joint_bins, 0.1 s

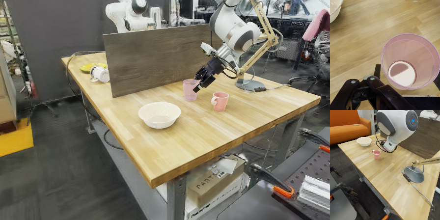R joints -23 42 9 -107 67 140 47, 658 -58 57, 38 60 -71, 85 -53 0, 75. Camera 13 547 421, 72 -50 -48, -58 -82 -2

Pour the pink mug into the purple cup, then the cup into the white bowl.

127 124 126 126 126 126 129 255
